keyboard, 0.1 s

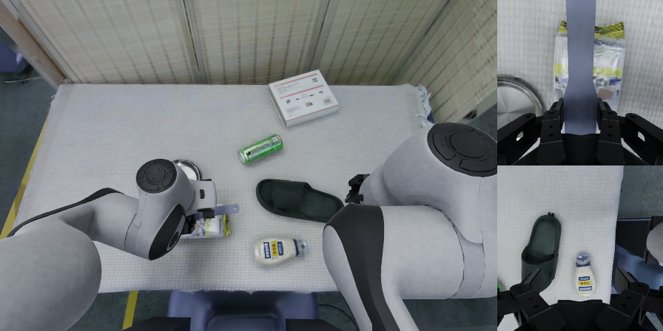R 221 572 106, 2 100 -4, 2 -4 -100, 85. L -156 786 167, 0 100 0, 11 0 -99, 35. Camera 869, 1 93 37, 100 -1 0

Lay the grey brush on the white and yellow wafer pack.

L> f2 x35
